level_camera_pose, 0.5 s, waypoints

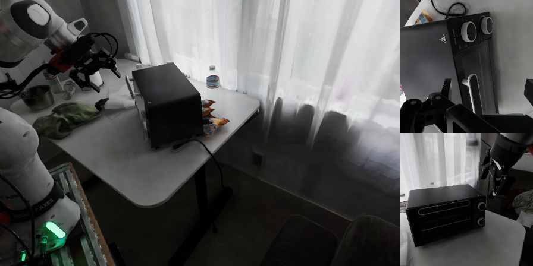R -334 359 743, 43 88 18, -87 46 -17, 88. Camera 646, -4 62 78, 100 7 0
R417590436543588518413546483088

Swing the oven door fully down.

R439595465532594513413535465088
